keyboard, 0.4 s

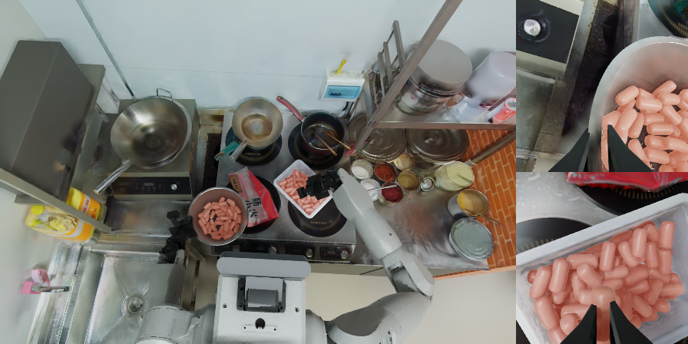R 239 1273 456, -36 93 5, -37 -19 91, 9. L -272 1311 345, 12 60 79, 93 -35 12, 13. Camera 1408, 2 92 40, 100 -2 0

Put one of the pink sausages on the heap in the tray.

R> a13 f49 w34 i8 q10 l3 x4 L> x5
